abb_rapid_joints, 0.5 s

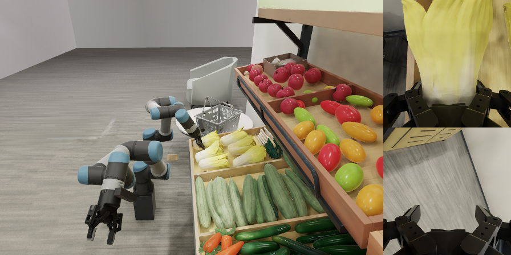R joints -276 -52 36 -131 -90 -68, 34 -1162 412, -10 -83 -55, -42 -47 78, 85. L joints -254 -61 47 -66 -58 -78, 428 -304 272, 47 28 -84, 9 -96 -27, 69. Camera 304 -1731 1091, 3 90 -44, 100 -4 0
T_ROB_R: MoveAbsJ [-276.2,-51.6,35.5,-130.7,-90.0,-68.5], vmax, fine, tool0;
T_ROB_R: g_MoveTo 84.8;
T_ROB_L: MoveAbsJ [-254.3,-61.3,46.7,-66.0,-58.2,-78.0], vmax, fine, tool0;
T_ROB_L: g_MoveTo 68.6;

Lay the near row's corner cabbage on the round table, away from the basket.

T_ROB_L: MoveAbsJ [-254.5,-62.4,42.8,-64.6,-59.2,-78.3], vmax, fine, tool0;
T_ROB_L: g_MoveTo 28.5;
